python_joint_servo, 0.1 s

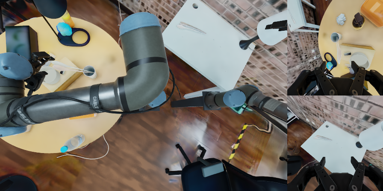R joints -73 -53 -112 -78 83 15, 371 -335 423, 48 0 -88, 0 -100 0, 88. L joints 9 -106 -83 -97 64 231, 158 840 256, 45 -20 -87, -67 57 -47, 87. Camera -64 464 880, 12 -16 -98, -1 -99 16
right.servo_j([-1.266, -0.933, -1.951, -1.363, 1.447, 0.263])
right.gripper.move(0.088)
left.servo_j([0.162, -1.857, -1.448, -1.701, 1.120, 4.032])
left.gripper.move(0.087)

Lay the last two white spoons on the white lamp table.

left.servo_j([0.174, -1.932, -1.435, -1.767, 1.080, 4.267])
left.gripper.move(0.088)
